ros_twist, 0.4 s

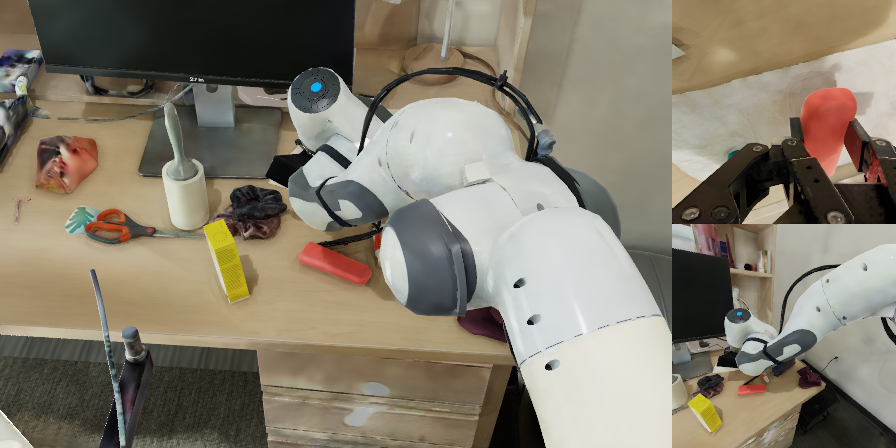R 862 116 50, 48 -18 -86, 59 79 17, 36. Camera -137 266 936, 70 -10 -71, -14 -99 0

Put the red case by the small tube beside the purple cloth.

twist: {linear: {x: -0.264, y: 0.084, z: 0.075}, angular: {x: 0.08, y: 0.12, z: -0.99}}
gripper: {position: 0.001}
